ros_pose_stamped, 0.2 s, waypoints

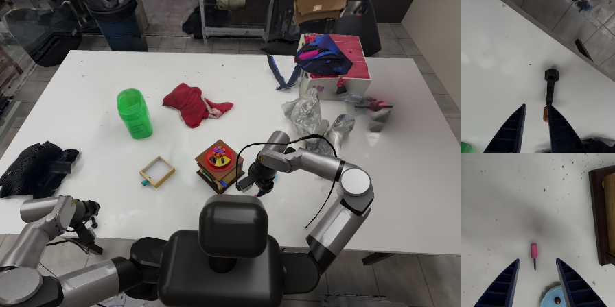R 342 -109 68, -7 16 -98, 81 58 4, 46. L 196 531 77, 26 10 -96, -59 80 -8, 26. Camera -130 -32 1051, 55 3 -83, 5 -100 0
right_pose: {position: {x: 0.3421, y: -0.1092, z: 0.0678}, orientation: {x: -0.454, y: -0.887, z: -0.057, w: 0.066}}
right_gripper: {position: 0.0456}
left_pose: {position: {x: 0.1959, y: 0.5308, z: 0.0766}, orientation: {x: -0.314, y: 0.939, z: 0.006, w: 0.138}}
left_gripper: {position: 0.0260}

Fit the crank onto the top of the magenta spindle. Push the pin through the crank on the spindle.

right_pose: {position: {x: 0.3415, y: -0.1099, z: 0.0667}, orientation: {x: -0.451, y: -0.889, z: -0.049, w: 0.063}}
right_gripper: {position: 0.0471}
left_pose: {position: {x: 0.1926, y: 0.5353, z: 0.0746}, orientation: {x: -0.310, y: 0.941, z: 0.011, w: 0.135}}
left_gripper: {position: 0.0257}
